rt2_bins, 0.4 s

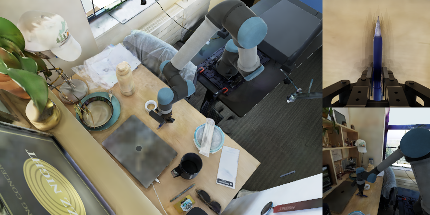R 572 9 27, 0 0 -100, 14 -99 0, 11. Camera 935 387 1208, -30 -34 -89, -75 67 0

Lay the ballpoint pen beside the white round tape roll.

0 128 128 128 127 128 128 173
